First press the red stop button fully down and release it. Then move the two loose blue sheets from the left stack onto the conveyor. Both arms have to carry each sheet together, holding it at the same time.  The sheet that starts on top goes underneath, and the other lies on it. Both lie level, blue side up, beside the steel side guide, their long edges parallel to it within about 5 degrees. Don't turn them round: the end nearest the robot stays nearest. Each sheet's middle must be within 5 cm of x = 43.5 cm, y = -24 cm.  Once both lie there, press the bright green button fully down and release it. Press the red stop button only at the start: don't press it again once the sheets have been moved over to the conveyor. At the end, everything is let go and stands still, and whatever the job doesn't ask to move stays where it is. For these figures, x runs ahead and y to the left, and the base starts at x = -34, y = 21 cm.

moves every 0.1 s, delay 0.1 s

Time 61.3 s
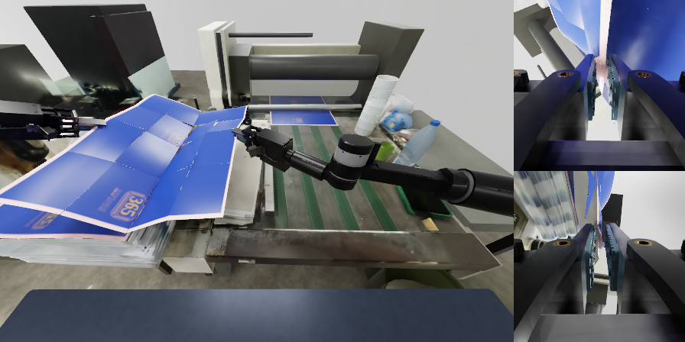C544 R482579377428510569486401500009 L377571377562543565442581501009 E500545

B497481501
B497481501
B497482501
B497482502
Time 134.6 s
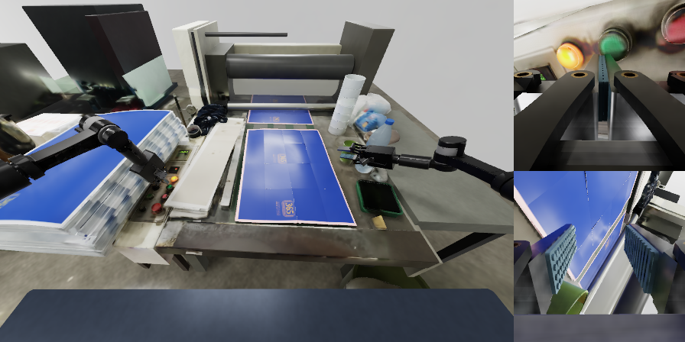C546 R603637412439537569450413503041 L395655384492593537461531413000 E500545

L500503501
hold
L500502500
L500502500
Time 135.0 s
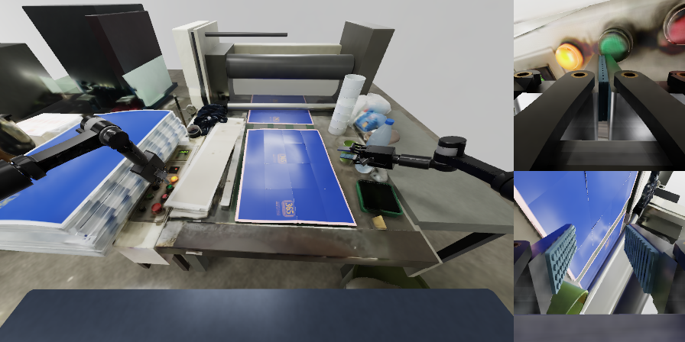C546 R603637412439537569450413503041 L395656384492593537461531413000 E500545

L500502500
L500503500
L500503500
L500502500
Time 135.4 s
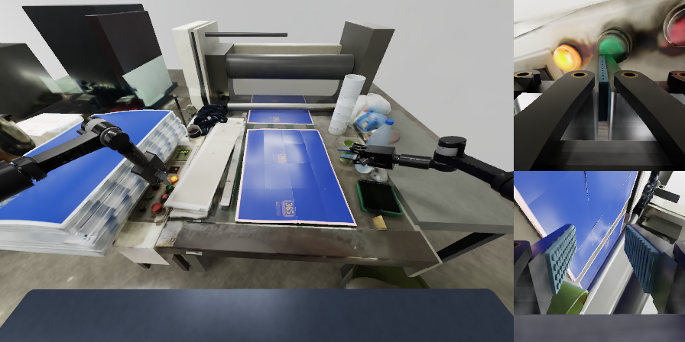C546 R603637412439537569450413503041 L395657384492593537461531413000 E500545

L500502500
L500503500
L500503500
hold
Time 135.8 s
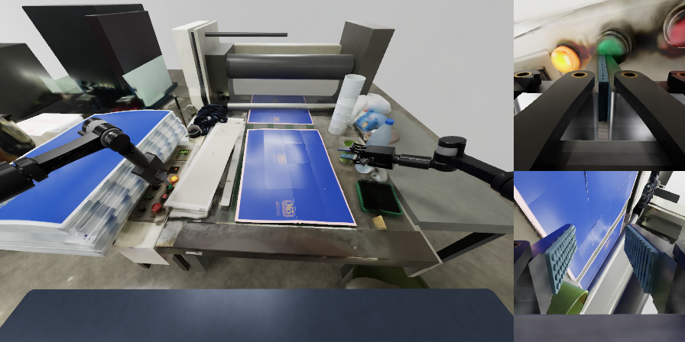C546 R603637412439537569450413503041 L395658384492593537461531414000 E500545

hold
hold
hold
hold
L501501500
hold
hold
hold
hold
hold
L500501500
hold
hold
hold
hold
hold
L500501500
hold
hold
hold
hold
hold
L500501500
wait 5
L500501500
L500502500
hold
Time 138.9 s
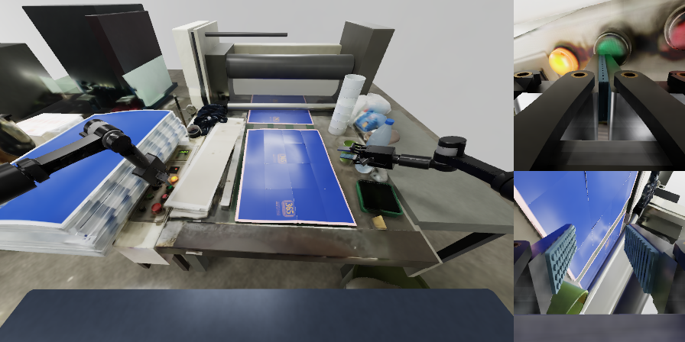C546 R603637412439537569450413503041 L395659385492593537461531414000 E500545

hold
hold
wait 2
R500496500500500500505 L499494499500500500516
R500492500500500500505 L499488499500500500516
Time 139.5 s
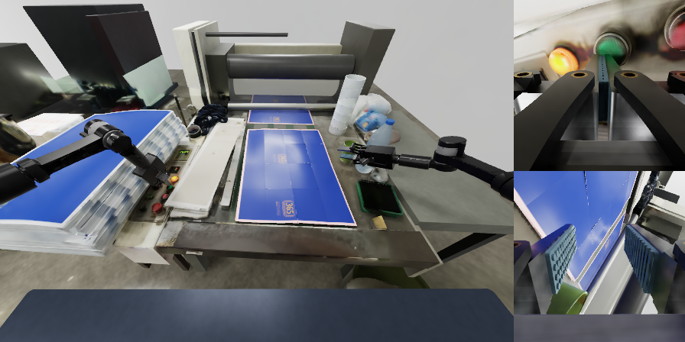C546 R603637412439537569450413503042 L396659385492592537461532414000 E500545

R500490500 L500486500500500500516
R500490500 L500486500500500500505
R499489499501500500513 L500486499500500500525
R499488497501500500513 L500486498500500500525
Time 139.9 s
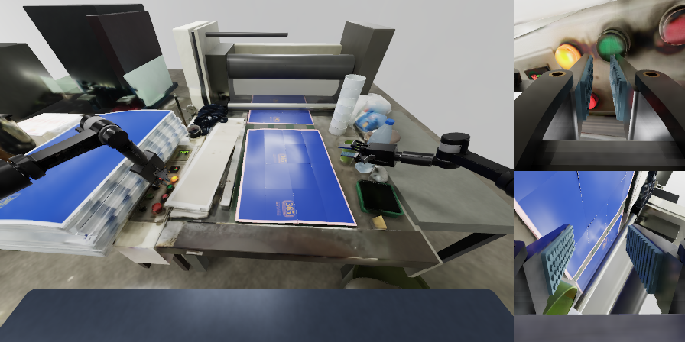C546 R603633412439537569450413502046 L396654384492593537461531413018 E500545

R499488497500500500510 L501486497500500500519
R499488497 L501486497
R498488496500500500518 L501486497500500500528
R498488495500500500518 L501486497500500500528
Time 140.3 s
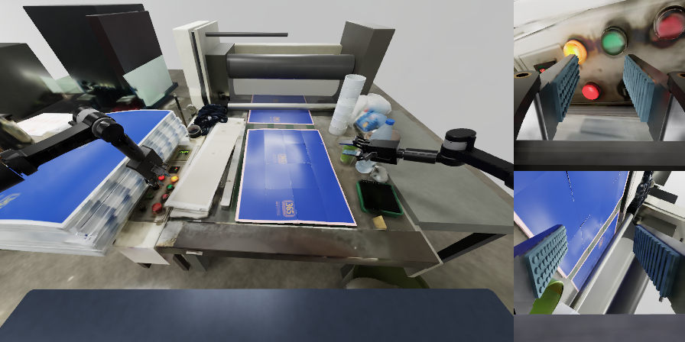C546 R602628410438537570450413502058 L396648383492593537461531413042 E500545

R498487495500500500514 L501486497500500500521
R498487496 L500487496500500500505
R498487496501500499512 L500487496500501500519
R498487495501500499512 L501486496500500500519
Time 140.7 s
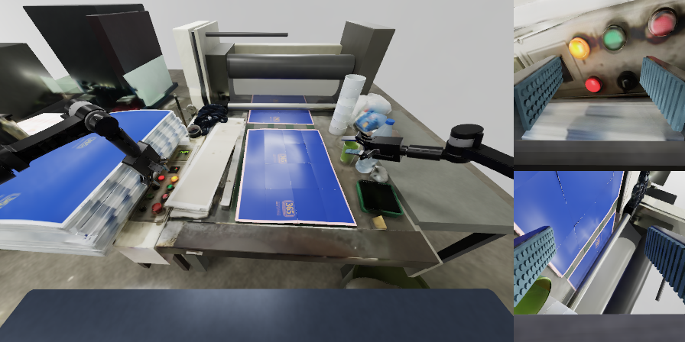C546 R601623408438537570450413502073 L397643381492593537461531413068 E500545

R498489496500500500510 L501488497500500500515
R500494498500500500505 L500494499500500500505
hold
hold
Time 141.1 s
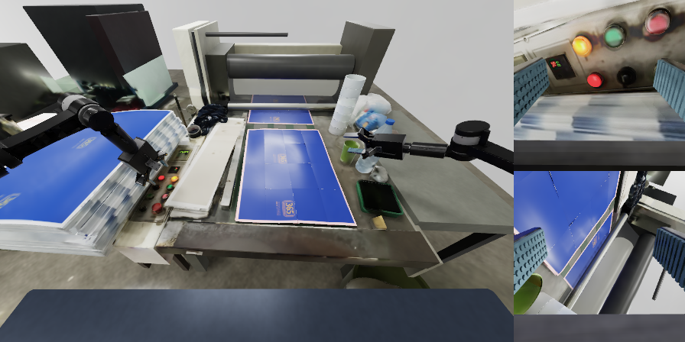C546 R600620407439537570450413502082 L397639380492593537461531413083 E500545

hold
hold
hold
hold
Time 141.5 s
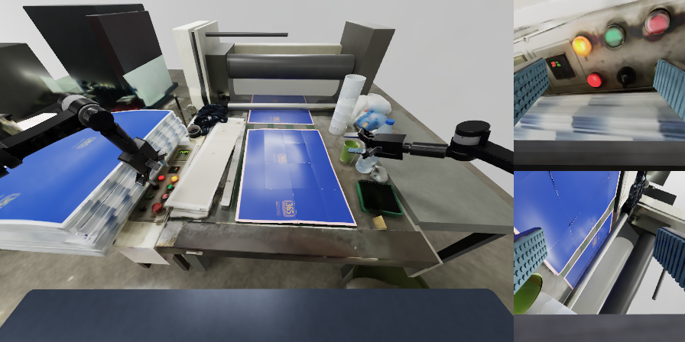C546 R600620407439537570450413502082 L397639380492593537461531413083 E500545

hold
hold
hold
hold
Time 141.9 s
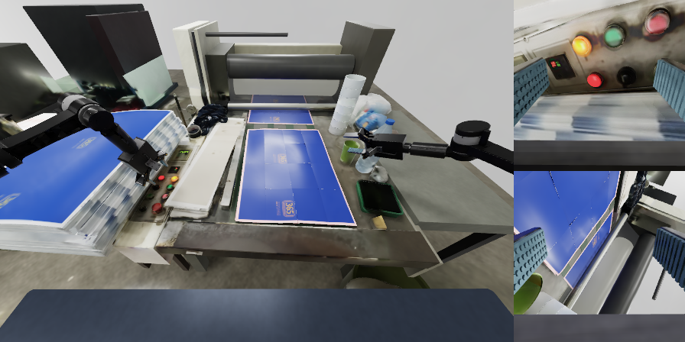C546 R600620407439537570450413502082 L397639380492593537461531413083 E500545

hold
hold
hold
hold
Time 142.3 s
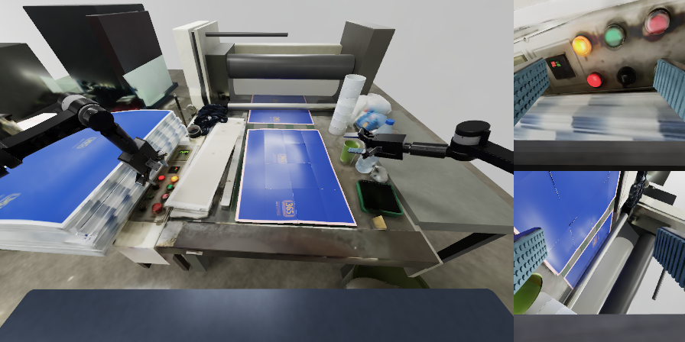C546 R600620407439537570450413502082 L397639380492593537461531413083 E500545

done
